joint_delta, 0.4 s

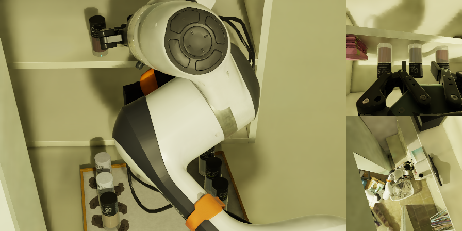R joints 27 65 106 -51 -101 122 22, 788 -413 1048, 81 -38 -45, 43 90 1, 51. Camera 169 65 1504, 57 -52 -63, -68 -74 -1

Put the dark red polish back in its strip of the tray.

R537500492555491516479501
